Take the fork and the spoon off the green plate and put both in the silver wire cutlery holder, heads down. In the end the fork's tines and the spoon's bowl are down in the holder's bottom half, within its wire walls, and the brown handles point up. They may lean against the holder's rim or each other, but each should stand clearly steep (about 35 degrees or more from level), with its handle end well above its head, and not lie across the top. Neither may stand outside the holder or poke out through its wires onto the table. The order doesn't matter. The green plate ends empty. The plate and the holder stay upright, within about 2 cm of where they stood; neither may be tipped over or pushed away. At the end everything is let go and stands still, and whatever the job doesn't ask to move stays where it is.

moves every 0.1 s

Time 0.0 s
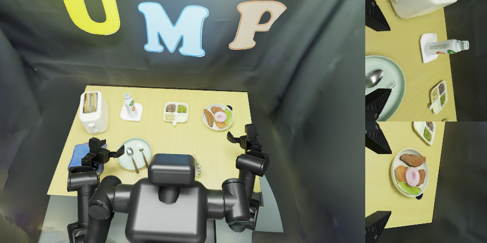C558 R580785417483557581598500521108e567779295 L408789397526558577595498469108e402773270

L502499498500504502500
L504498496500508504500
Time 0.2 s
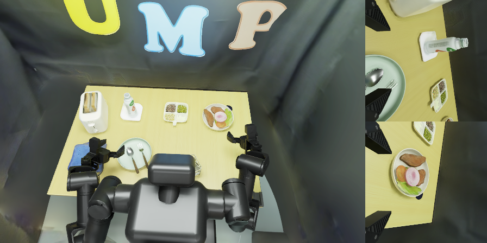C558 R580785417483557581598500521108e567779295 L409789397528558577594500465108e400772270

L505498493499512507491
L506497491499516508491
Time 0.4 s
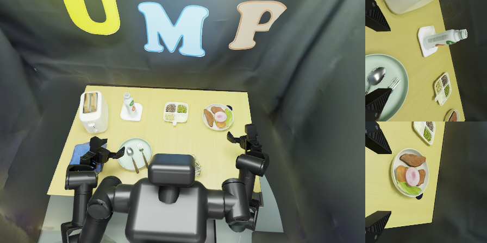C558 R580785417483557581598500521108e567779295 L410788395533559573590505456105e395769269

L506497490499517509487
L505499490499516509491
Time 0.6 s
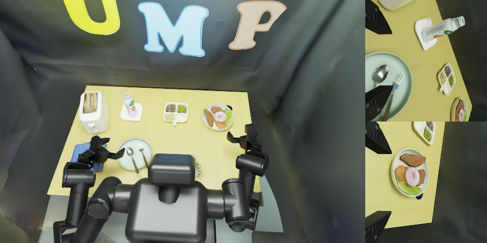C558 R580785417483557581598500521108e567779295 L412787394538562569583510445097e389765269

L507499490499516508489
L506499490499516509493
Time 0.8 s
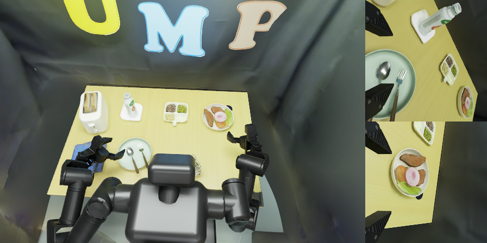C558 R580785417483557581598500521108e567779295 L414786392542565564575515435092e384761270

L506498490499517509490
L507499489499517509492
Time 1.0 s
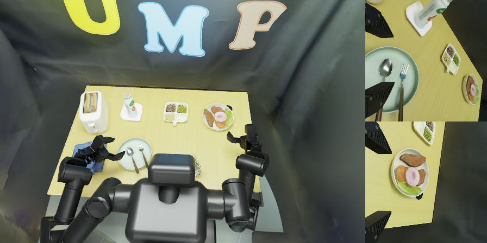C558 R580785417483557581598500521108e567779295 L415785389546568558565519426087e379757271

L506500490499516509489
L507499490499517508492
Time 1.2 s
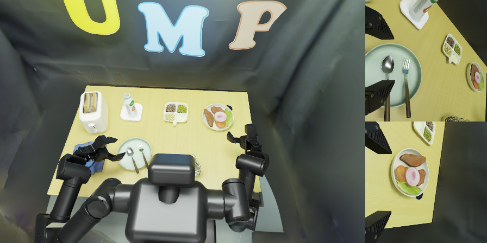C558 R580785417483557581598500521108e567779295 L417785387548571551553523419081e375753273

L507499490500517508490
L506500490500516509493
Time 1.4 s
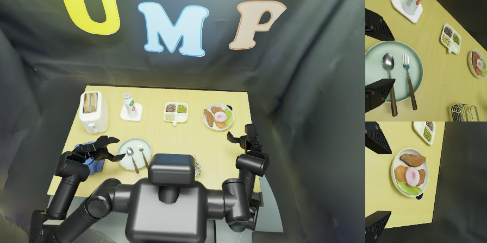C558 R580785417483557581598500521108e567779295 L419785385550574546541526413076e371750275

L507501489499516509490
L508500489499517509492
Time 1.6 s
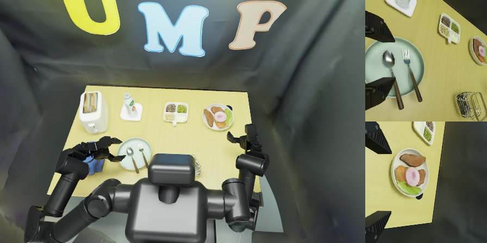C558 R580785417483557581598500521108e567779295 L420785383550577539529528408071e368746277

L508501489499517509489
L508501490499517508492
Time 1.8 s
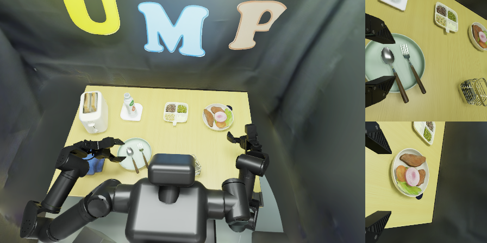C558 R580785417483557581598500521108e567779295 L422785381550581532515529405065e365743281

L508502489499517508490
L508504488499516509493
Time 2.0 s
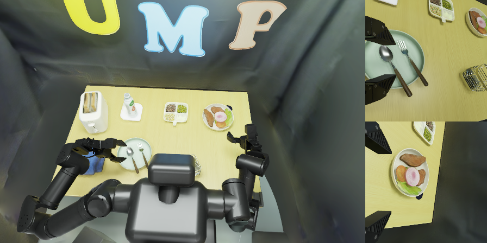C558 R580785417483557581598500521108e567779295 L424785379548584526501529404060e363740284

L509504488499517509491
L510504488499517508493
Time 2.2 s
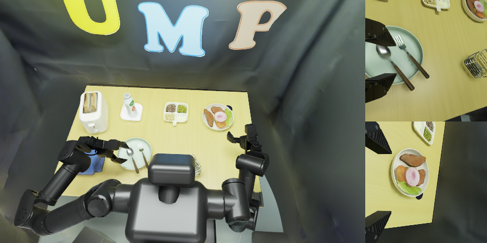C558 R580785417483557581598500521108e567779295 L426785376545587520487528405056e360737288

L509505489499517508491
L508505488499517508494
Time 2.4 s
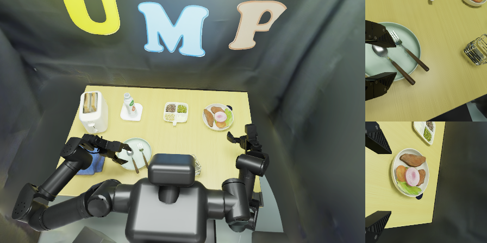C558 R580785417483557581598500521108e567779295 L428786374542590514474527407051e359733293

L508504489500517509493
L508505490500517509495
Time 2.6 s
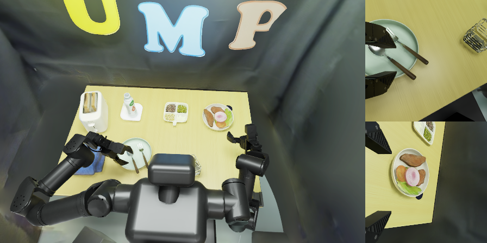C558 R580785417483557581598500521108e567779295 L429787372538592509461525411048e357729297

L508505490499517508494
L507505490499517508500
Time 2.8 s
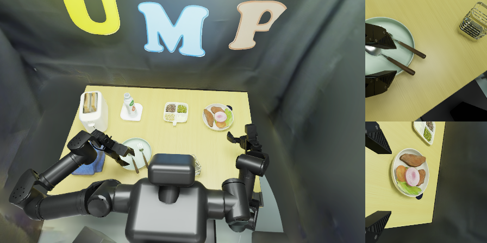C558 R580785417483557581598500521108e567779295 L430788370534594505452522415046e356726302

L506506490499517509495
L507506490500517509500
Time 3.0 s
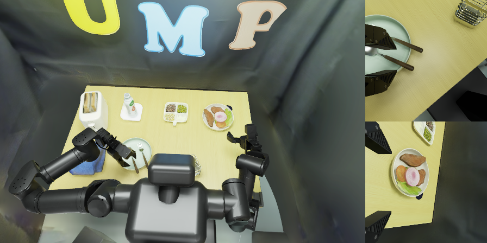C558 R580785417483557581598500521108e567779295 L432789367527596500438517424043e356719310

L507506491500517509500
L507506491499517508500
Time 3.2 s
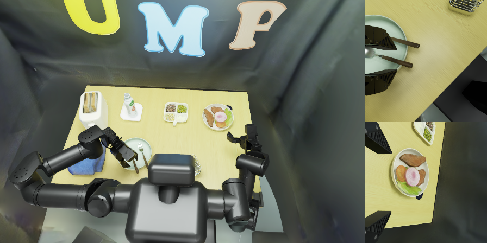C558 R580785417483557581598500521108e567779295 L434790366521598497428514432041e356713316

L504505494499510505500
L502505495499509505500
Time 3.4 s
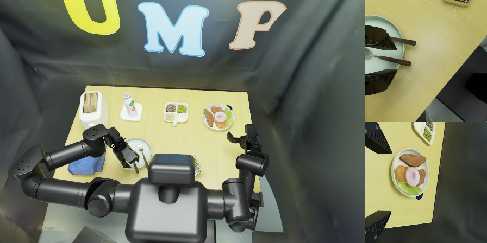C558 R580785417483557581598500521108e567779295 L434791365517598495422510438041e358709321

L503505494499511505500
L503505494499510505500
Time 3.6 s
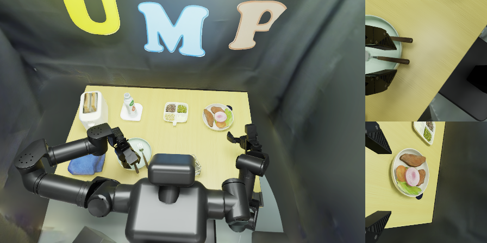C558 R580785417483557581598500521108e567779295 L435792364513599494417507444041e359705326

L502503496500505503500
L502503497500505503500
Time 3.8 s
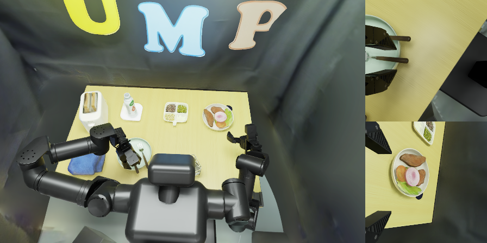C558 R580785417483557581598500521108e567779295 L435793363510599493415505447041e360703328

L503503496500508504500
L503504496500509504500
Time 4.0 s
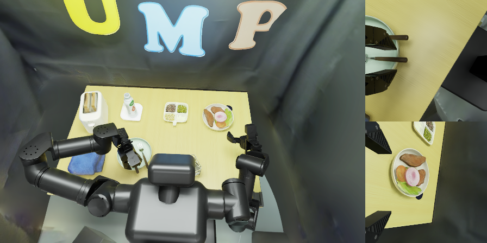C558 R580785417483557581598500521108e567779295 L436793362507600493412503452041e362701332

L503504496499508504500
L502503497499505502500
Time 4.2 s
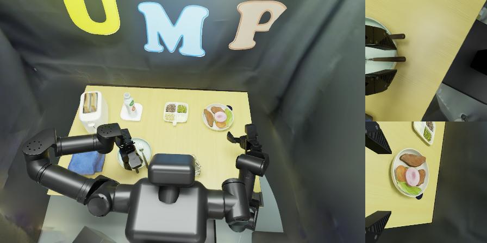C558 R580785417483557581598500521108e567779295 L436794362504600492410500457041e364699335

hold
hold
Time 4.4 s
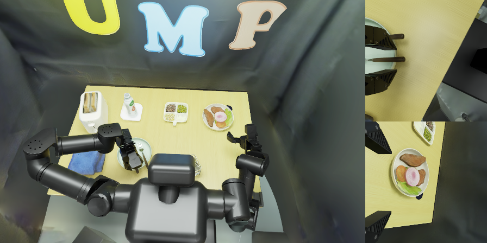C558 R580785417483557581598500521108e567779295 L437794362504600492409500458041e364699335

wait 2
L501510499
L501519499
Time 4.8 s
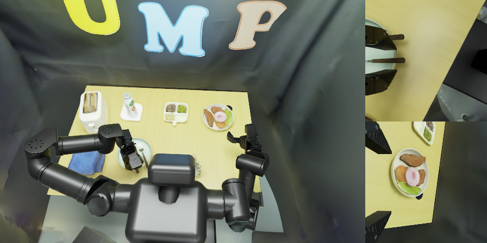C558 R580785417483557581598500521108e567779295 L437797362504600493409501458041e365699336

L500527497500499501500
L500531497
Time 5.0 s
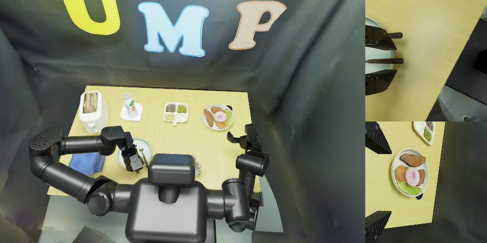C558 R580785417483557581598500521108e567779295 L437802362504600494410501457041e366700339

L500527494
L500520495
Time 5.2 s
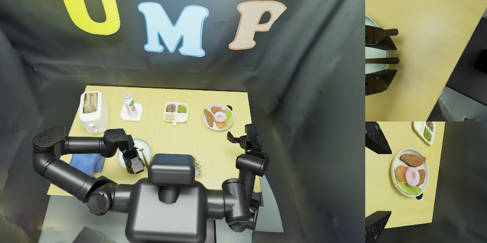C558 R580785417483557581598500521108e567779295 L437807361504600493410501457041e367701341

L500513497
L499509499
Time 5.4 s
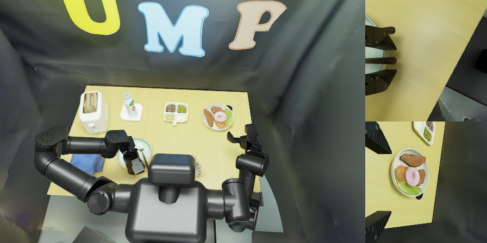C558 R580785417483557581598500521108e567779295 L438810361504600493410500457041e368702342

L499504499500500500460
L499501499500500501460
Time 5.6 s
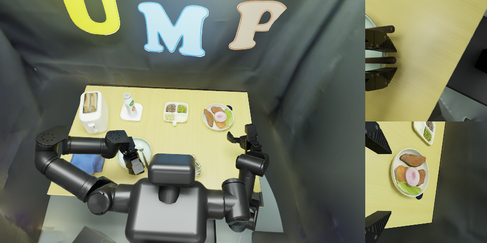C558 R580785417483557581598500521108e567779295 L437810361504600493410500457023e368702343

L500500499499500500468
L500500499499500500486
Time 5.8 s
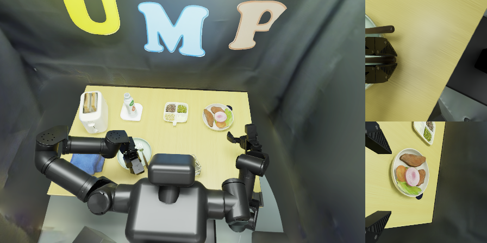C558 R580785417483557581598500521108e567779295 L437810361504600492410500457014e368702343

L500500500500500500486
L500501500500500500486
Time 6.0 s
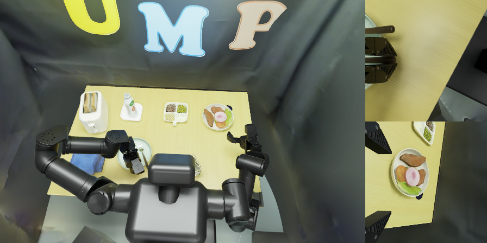C558 R580785417483557581598500521108e567779295 L437810361504600493410500457014e368702343

L506490502498496498490
L511479504496493495490
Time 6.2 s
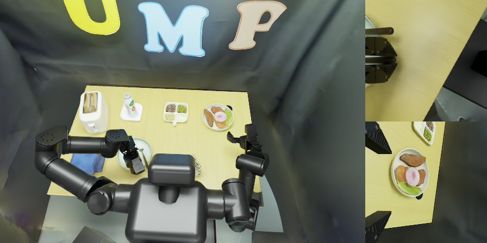C558 R580785417483557581598500521108e567779295 L439808360506599489411501454014e368701342

L520466511496490493490
L528458513495487491490
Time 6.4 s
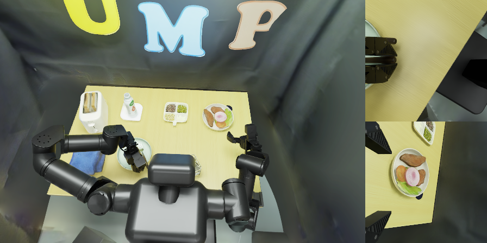C558 R580785417483557581598500521108e567779295 L444800361513598485416503446014e367700341

L534457515495486490490
L535460513495486490490
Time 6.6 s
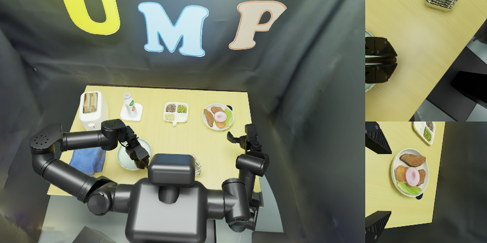C558 R580785417483557581598500521108e567779295 L451792363522596482423506437014e367699341

L539462512495487490490
L541464510495487490490
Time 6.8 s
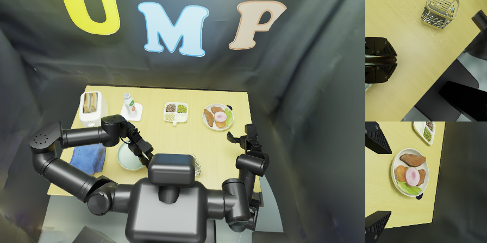C558 R580785417483557581598500521108e567779295 L458786364529594480428508431014e368698342

L543466509495486490490
L545468507494486490490
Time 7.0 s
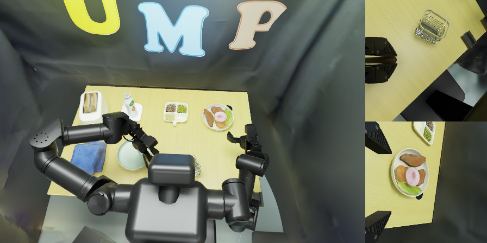C558 R580785417483557581598500521108e567779295 L469777366540589479439509421014e371695344

L546470506494487490490
L548471505494487490490
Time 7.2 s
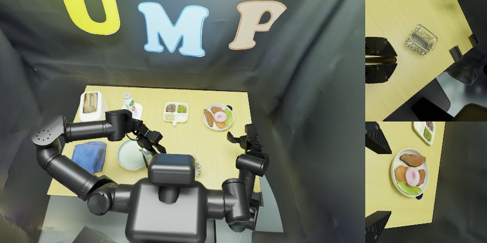C558 R580785417483557581598500521108e567779295 L479771366549585479449509415014e373694347

L541476504495489492490
L534480504496491493490
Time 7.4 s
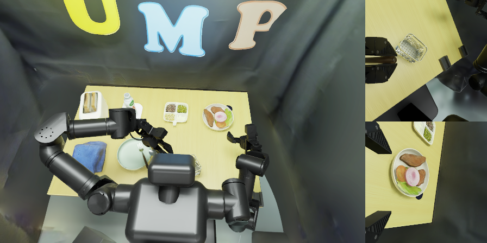C558 R580785417483557581598500521108e567779295 L487766367556581480456508411014e376692350

L531482504496491494490
L531483503496491493490
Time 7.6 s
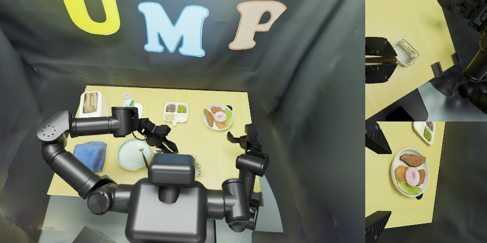C558 R580785417483557581598500521108e567779295 L494763367561577482463507407014e378692352

L532483503496491493490
L528486503496491494490
